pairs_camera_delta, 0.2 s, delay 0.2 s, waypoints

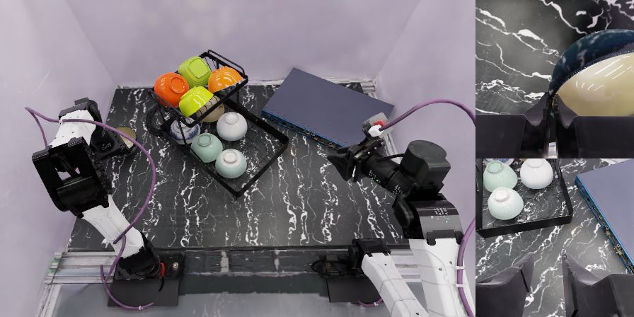R 246 -12 654, -55 -53 64, 81 -51 28, 30. L -392 -24 917, -5 43 90, -58 -75 32, 4. Camera 850, -2 -51 -86

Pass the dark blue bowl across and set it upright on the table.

R: position x=+0 y=-1 z=+1 grip=-1 | L: position x=+1 y=+2 z=+0 rotation rx=-0.5 ry=+0.6 rz=-0.2 grip=-4
